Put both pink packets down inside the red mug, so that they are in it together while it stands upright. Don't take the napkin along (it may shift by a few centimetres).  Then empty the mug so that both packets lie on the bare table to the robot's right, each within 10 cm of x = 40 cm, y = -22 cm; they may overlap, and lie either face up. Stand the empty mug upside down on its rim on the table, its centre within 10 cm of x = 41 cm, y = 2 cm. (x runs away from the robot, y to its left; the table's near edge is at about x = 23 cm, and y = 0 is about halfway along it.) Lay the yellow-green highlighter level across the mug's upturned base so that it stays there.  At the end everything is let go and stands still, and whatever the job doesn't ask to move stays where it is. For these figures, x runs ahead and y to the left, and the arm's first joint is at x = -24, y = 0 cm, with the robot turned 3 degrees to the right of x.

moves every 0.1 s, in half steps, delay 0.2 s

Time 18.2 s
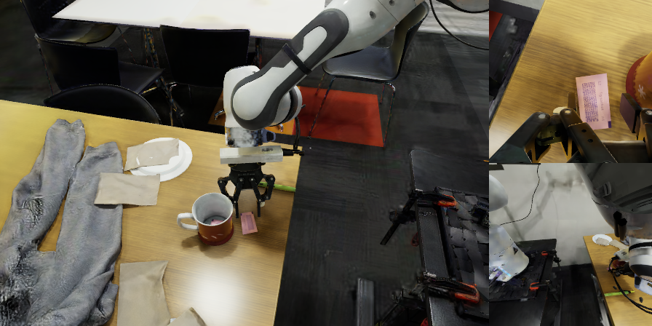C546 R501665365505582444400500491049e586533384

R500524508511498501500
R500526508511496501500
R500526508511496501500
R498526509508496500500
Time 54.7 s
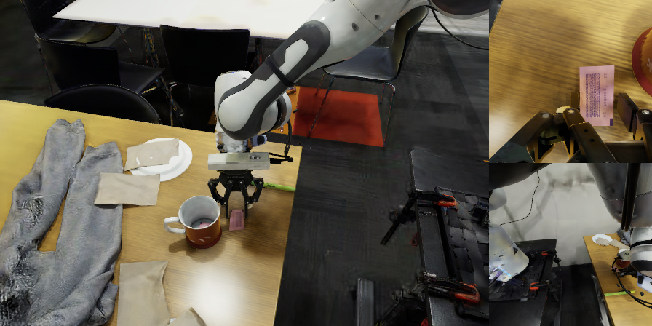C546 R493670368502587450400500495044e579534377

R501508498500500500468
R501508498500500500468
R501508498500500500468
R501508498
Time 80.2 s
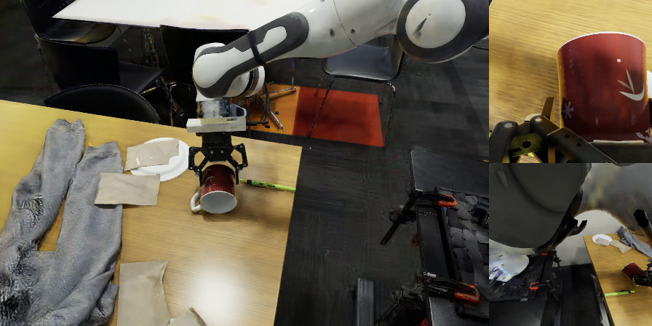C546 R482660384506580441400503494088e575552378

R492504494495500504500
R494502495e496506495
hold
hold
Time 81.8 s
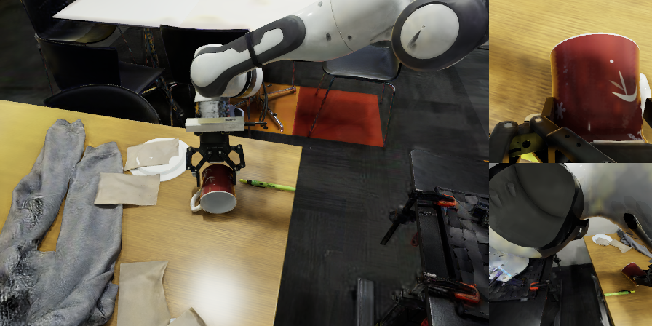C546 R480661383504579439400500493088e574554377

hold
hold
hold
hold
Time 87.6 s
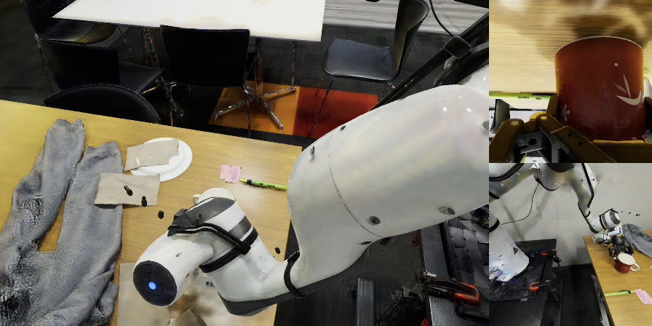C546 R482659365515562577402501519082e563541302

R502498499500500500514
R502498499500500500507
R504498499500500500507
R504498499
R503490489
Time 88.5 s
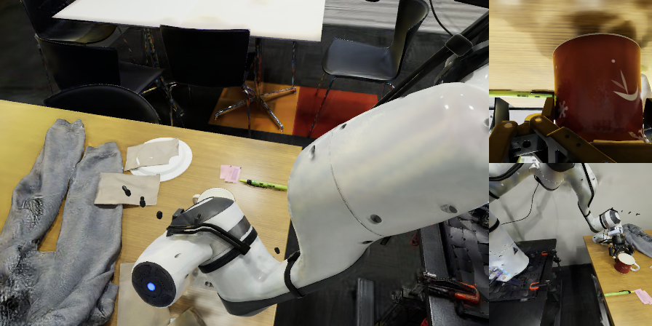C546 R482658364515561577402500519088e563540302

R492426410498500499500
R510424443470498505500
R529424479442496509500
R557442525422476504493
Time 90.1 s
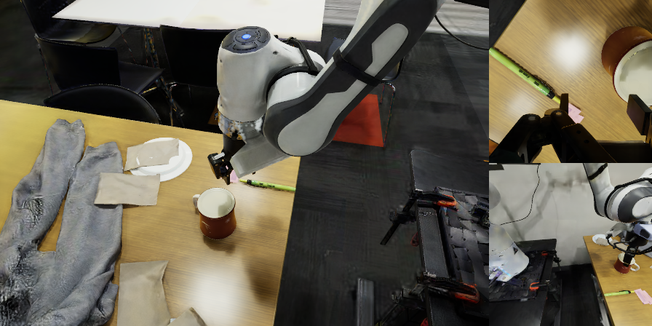C546 R496638376496599511415502448058e585498346

R558514550485422490489
R566518568492400494489
R563526567494400495486
R560534562495410497494
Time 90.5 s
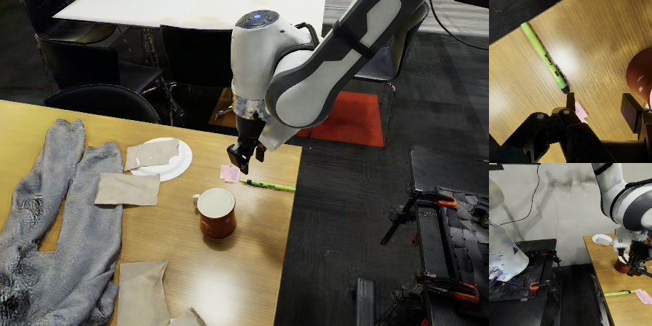C546 R503639384499600503433502426051e589498355

R541534532496440499495
R522528504496464499500
R509524489498482501500
R503520482498488501500
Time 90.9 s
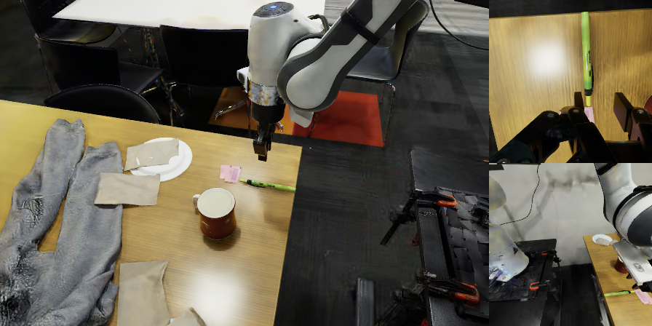C546 R511640396500600501473501404036e594498363

R504518484498492501500
R505518488
R506516492
R503512495
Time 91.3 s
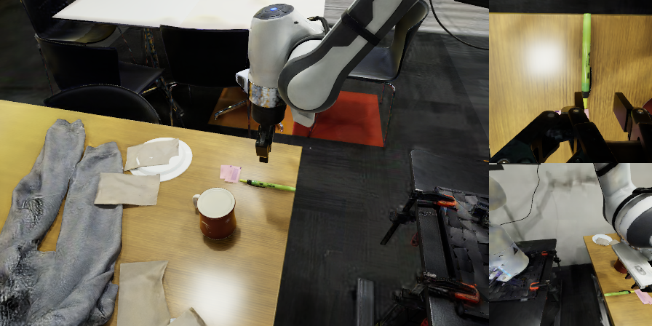C546 R511641395501600500479500402036e594499363

R499506498
hold
hold
hold
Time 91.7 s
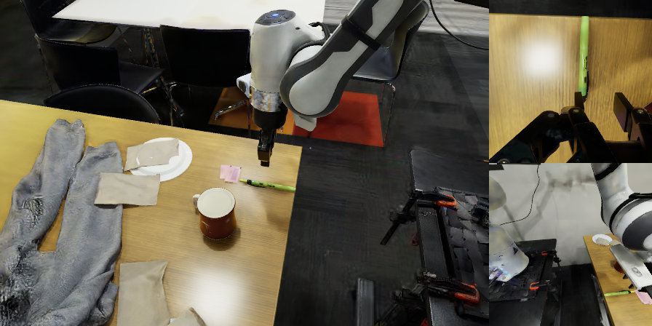C546 R512643394500600499480500402036e593499364

hold
hold
hold
hold
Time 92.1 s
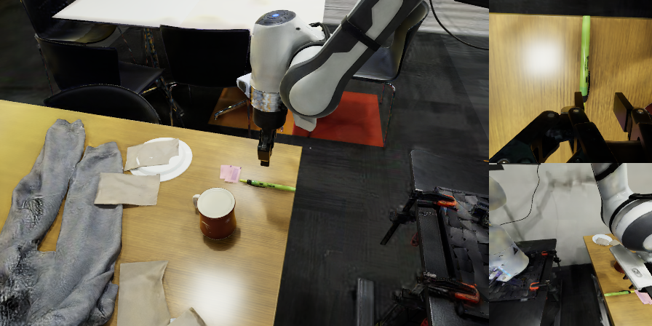C546 R512643394500600500480500402036e593499364

hold
hold
hold
R513526502
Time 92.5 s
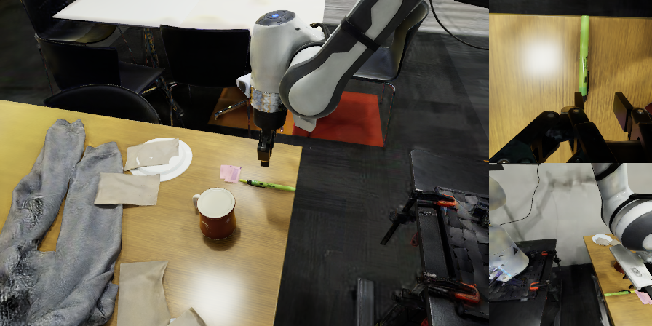C546 R512643394500600500480500402036e593500364

R528556502
R538592501
R541620498
R528620496
R515608495
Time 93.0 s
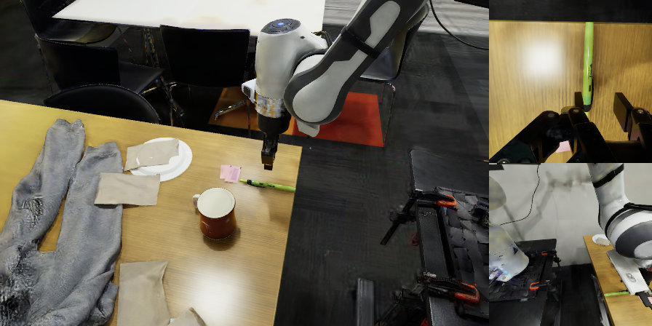C546 R514647394500600500479500402036e592501364

R503584495
R494564500
R490548501
R488538503
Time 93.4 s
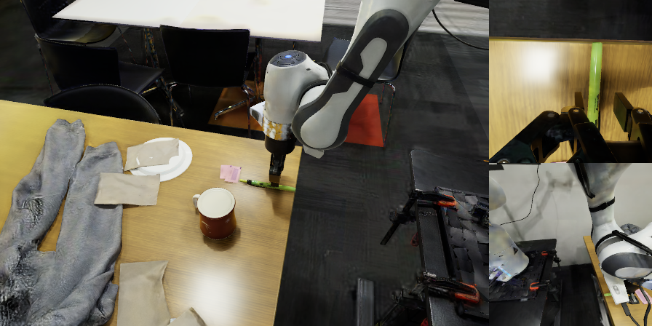C546 R519663394500600499480499402036e587509368

R490528503
R492520502
R494516502
R494514500
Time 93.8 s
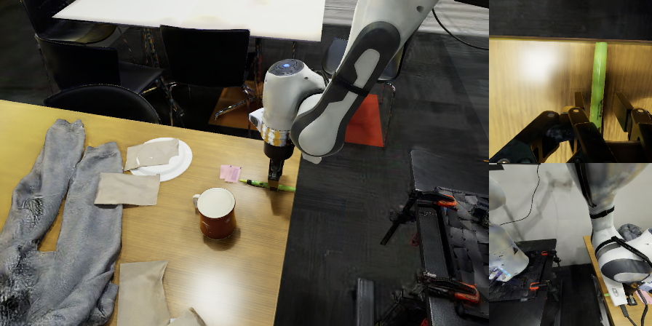C546 R519667394500600499481499402036e585512369

R494512500
R496512499
R496512499
R498510499
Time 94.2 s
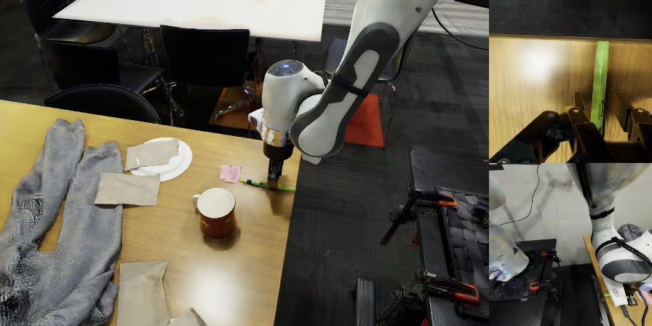C546 R519668394500600499481499402036e584513369

R498506499
hold
hold
hold
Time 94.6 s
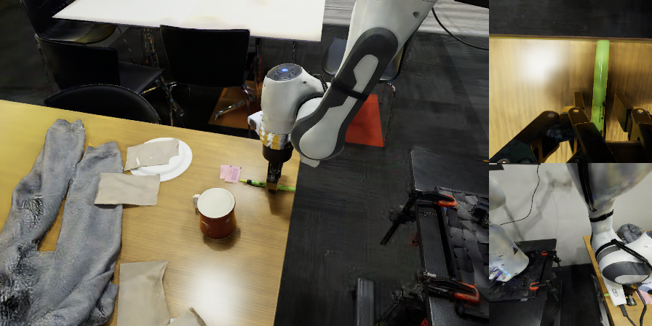C546 R518670394500600500480500402036e584514370

hold
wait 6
R502496499500498500464
R502496499500498500464
R502496499500500500468
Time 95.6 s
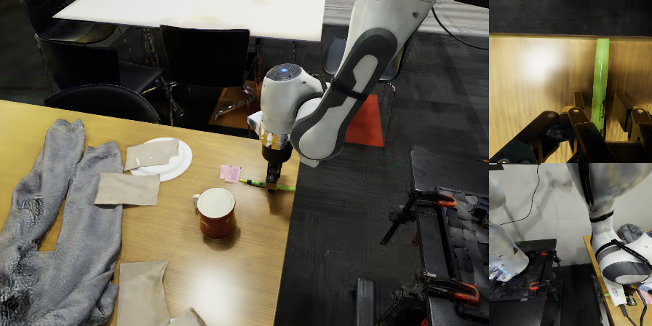C546 R518670394500600500480500402036e584514370

R502496499500500500478
R502496499500500500487
R502496499500500500489
R512492499500500500489
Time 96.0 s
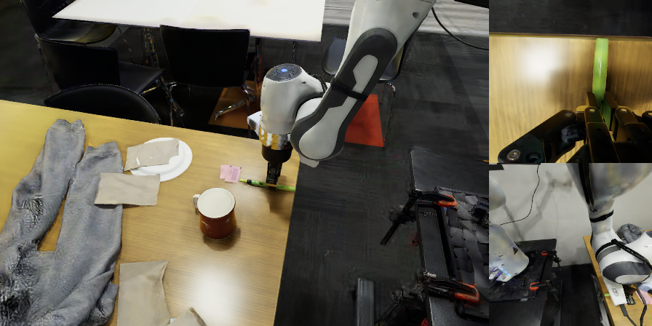C546 R518670394500600500480500402012e584514370

R522488496500500500489
R527466494
R528446496
R511412488
R496386478
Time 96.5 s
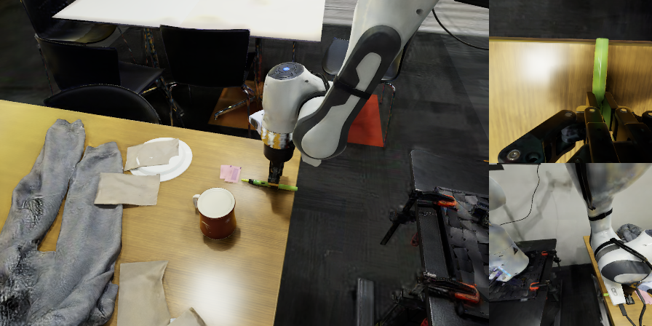C546 R519668394500600500480500402012e585512369

R471374458
R453374441
R434390424
R423406414
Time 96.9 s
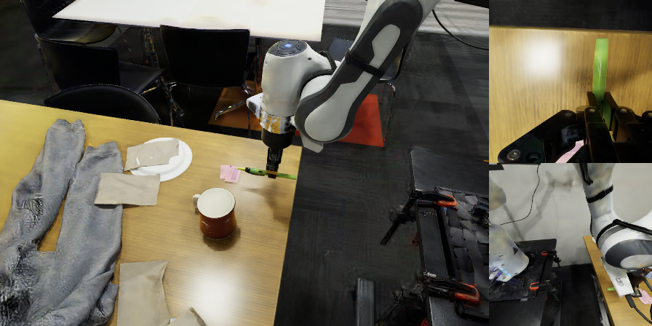C546 R517656392498600501481500402012e590504367

R406430409496502495490
R396446408496502495490
R388472408496504495490
R383492407497504497490
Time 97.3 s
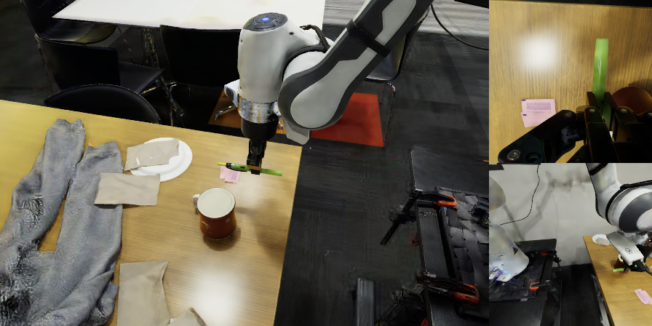C546 R503638379498600501482501402012e591498358

R401528427495504497490
R422558446494504495490
R453560474496504495490e444558494
R472548496496504495490e460544497
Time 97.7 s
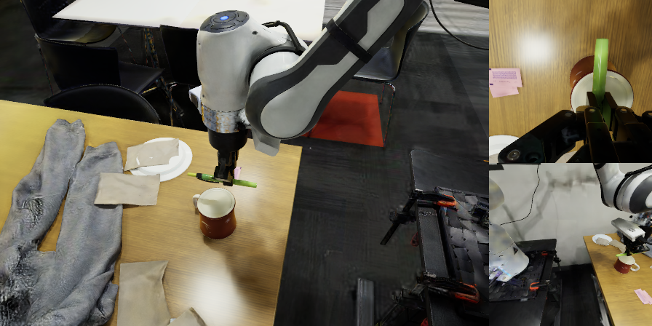C546 R489634365498600501482501402012e586500353

R483530505
R485514505
R487508500
R489508497
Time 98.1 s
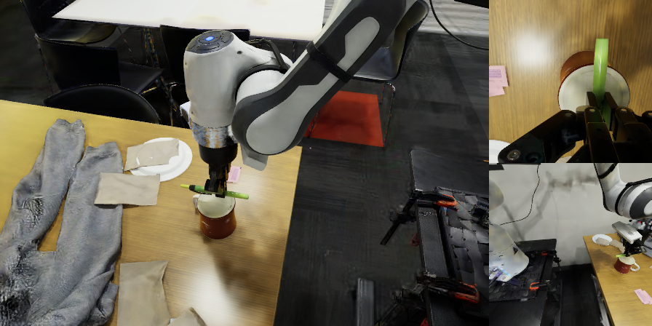C546 R486639363499600501481501402012e581505353

R493510496
R495510497
R498508501
R501504502
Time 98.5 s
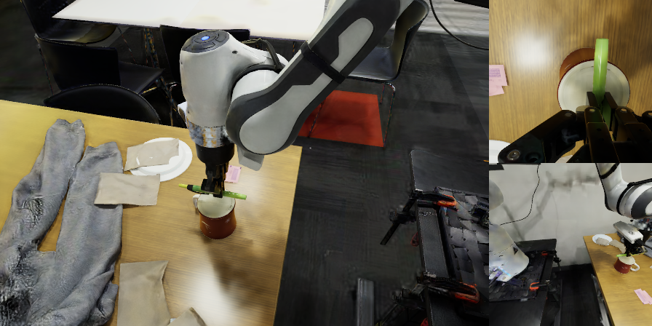C546 R484640363500600500479500402012e580506352

hold
hold
R502496499
R502496499
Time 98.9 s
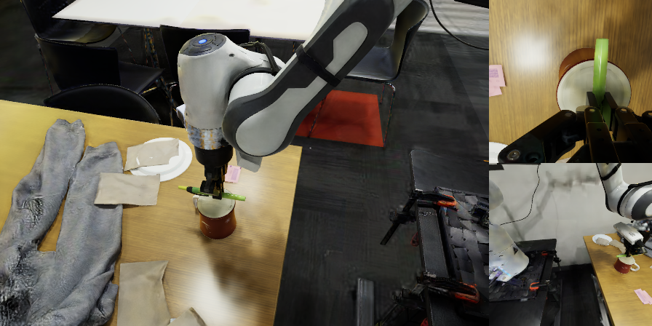C546 R484641363500600500480500402012e579507352

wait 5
R504506499
R506514498
R507520496
R507520496
R506524498
R504526499
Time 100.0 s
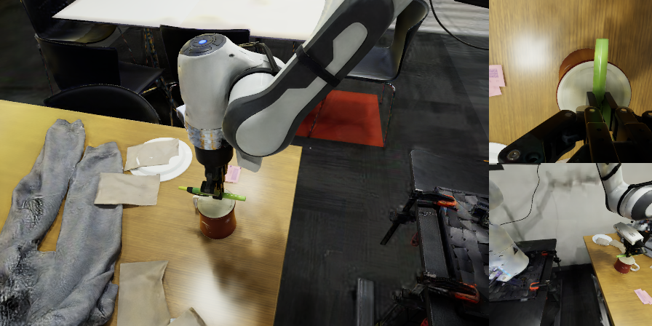C546 R484641363501600500480500402012e579507353

R502528499
R500526500
R498526501
R494520502
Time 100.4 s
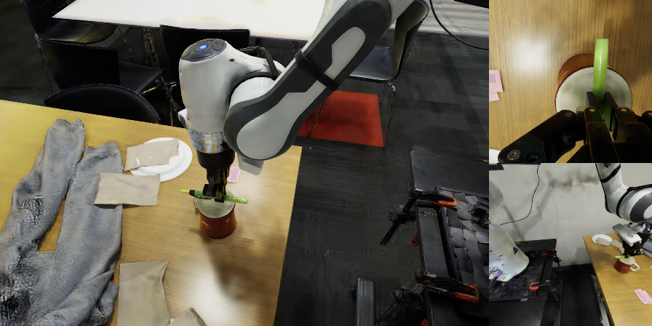C546 R485643363502600499480499402012e579508353

R492516502
R492514502
R492512502
R492512502
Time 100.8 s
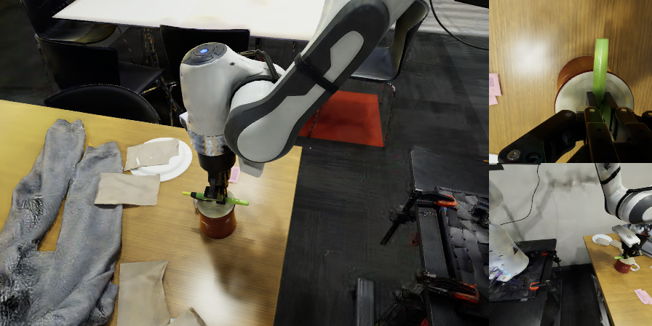C546 R486645363502600499480499402012e578508353

R494512502
R498510501
R500504500
R501500502
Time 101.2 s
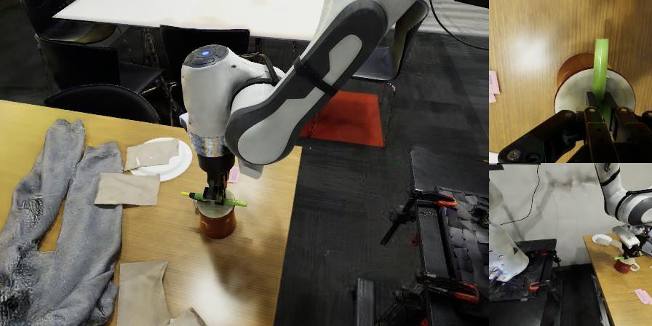C546 R485646363501600499480499402012e578509353

hold
hold
hold
hold
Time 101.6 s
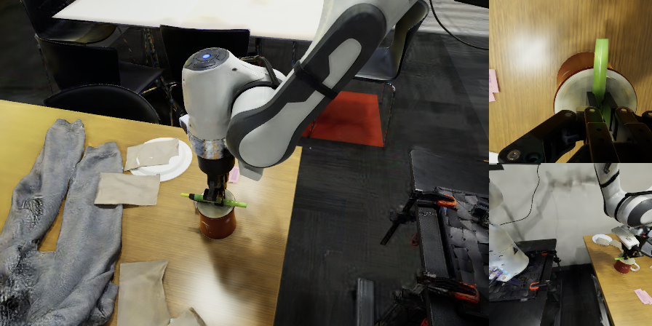C546 R485647363500600499481499402012e577510353

hold
hold
hold
hold
R502496499500500500525
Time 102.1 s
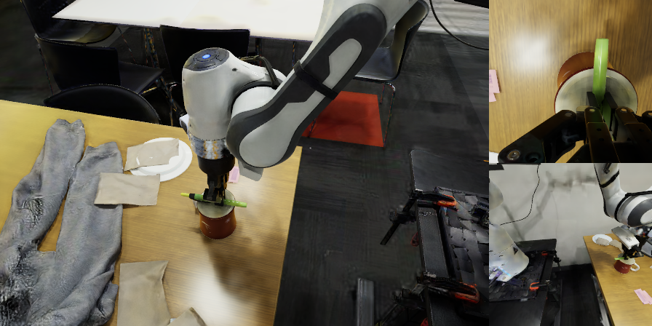C546 R485647363500600500480500402012e577510353

R502496499500500500525
R502496499500500500524
R502496499500500500515
R502484499500500500506
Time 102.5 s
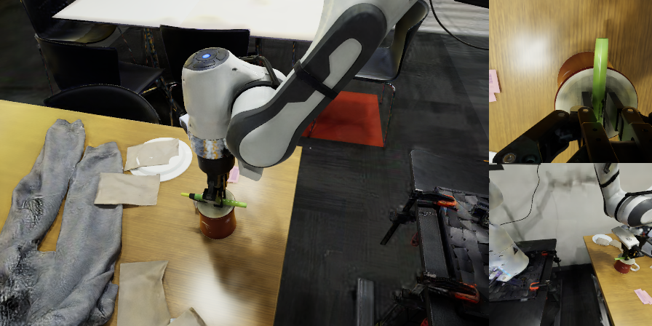C546 R484647363500600500480500402022e577509353

R504474499
R504454499
R505438496
R509420495
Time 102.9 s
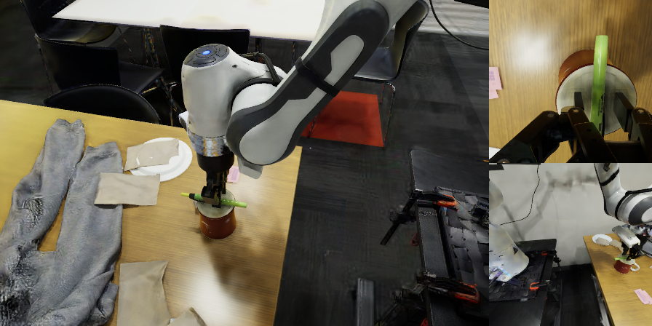C546 R484644364499600500480500402037e578508353

R510406493
R512408492
R514416492494502495500
R514446492494500495500
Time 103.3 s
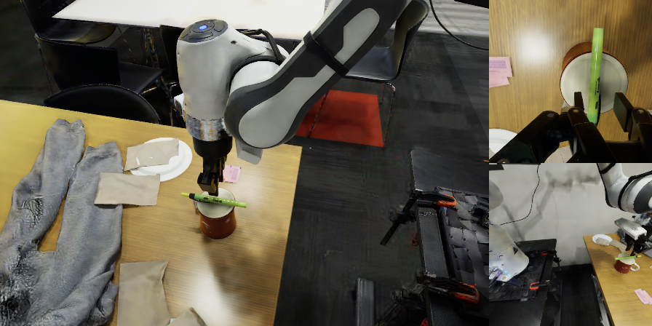C546 R483633364498600502480502402037e582503351

R514474492493500496500
R514494490493500496500
R512504490493500496500
R510504491493500496500
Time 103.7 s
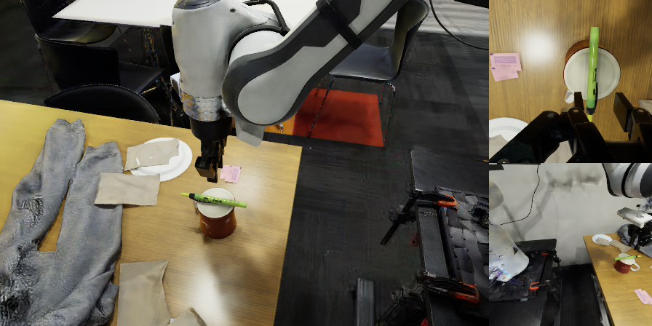C546 R483624364499600503480503402037e586498349

R506502492493500498500
R504500493493498498500
R501500496496498499500
hold
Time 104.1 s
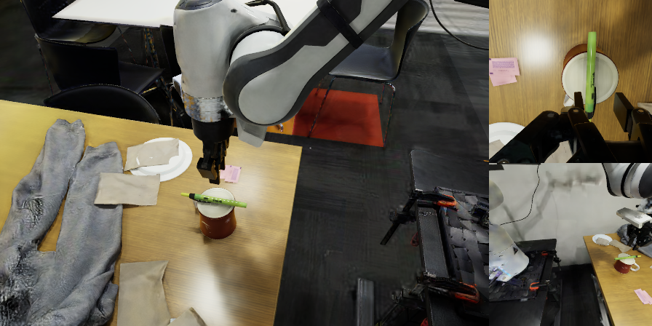C546 R485625363500600502479502402037e586498349

hold
hold
hold
hold
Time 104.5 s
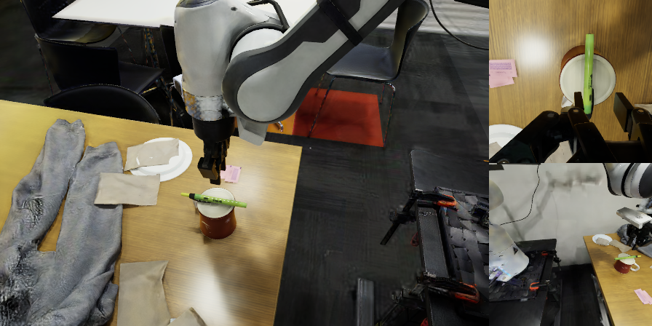C546 R485625363500600500479500402037e586498350

hold
hold
hold
hold
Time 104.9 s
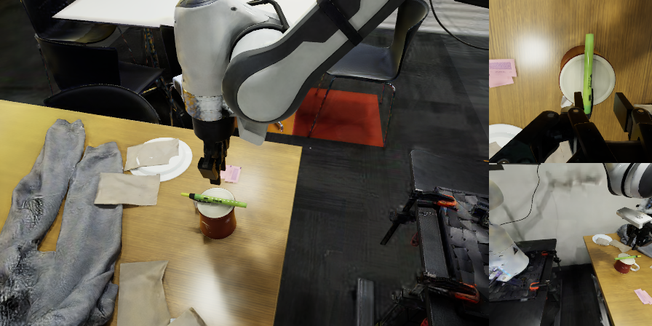C546 R485625363500600500480500402037e586498350

hold
hold
hold
hold
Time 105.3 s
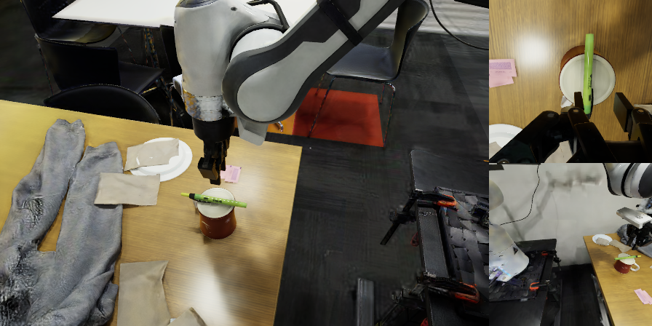C546 R485625363500600500480500402037e586498350

hold
hold
hold
hold
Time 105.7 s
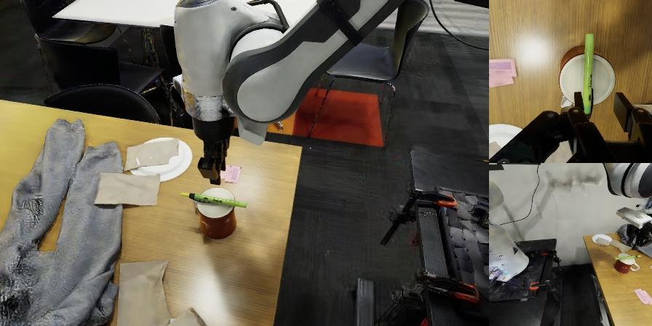C546 R485625363500600500480500402037e586498350

done
